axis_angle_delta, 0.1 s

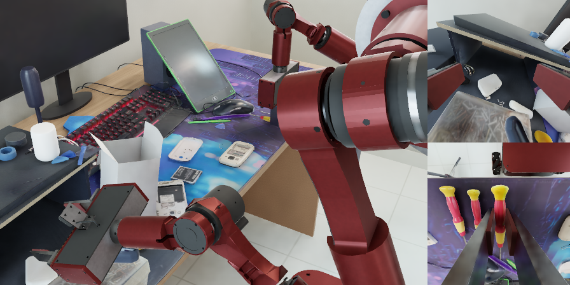R 395 -293 36, 0 0 -100, 0 100 0, 12. L 467 432 147, 93 3 -38, 14 -95 28, 92. Camera -88 859 716, 44 -73 -52, -86 -51 0

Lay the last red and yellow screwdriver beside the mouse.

right position: 0.0 0.0 -0.5; rotation: -0.45 -0.79 -0.43 0.1; gripper: 0.0
left position: 0.0 0.1 0.3
